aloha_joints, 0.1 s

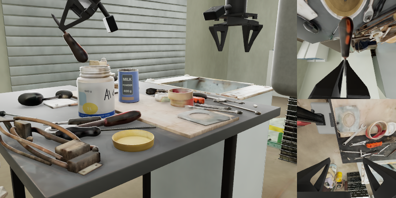R joints -54 73 -76 -142 -7 58 -57, 298 -176 202, -1 0 -100, 100 2 -1, 89. L joints -76 31 -89 -87 -41 46 -90, 507 244 258, 13 66 -74, -98 21 1, 6. Camera -194 450 221, 81 -55 -22, -56 -83 0
[-1.329, 0.549, -1.554, -1.520, -0.715, 0.801, -1.567, 0.06, -0.940, 1.267, -1.321, -2.471, -0.128, 1.005, -1.000, 0.99]

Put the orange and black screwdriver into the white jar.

[-1.389, 0.428, -1.665, -1.509, -0.799, 0.878, -1.643, 0.00, -0.937, 1.266, -1.326, -2.475, -0.129, 1.011, -0.995, 0.98]
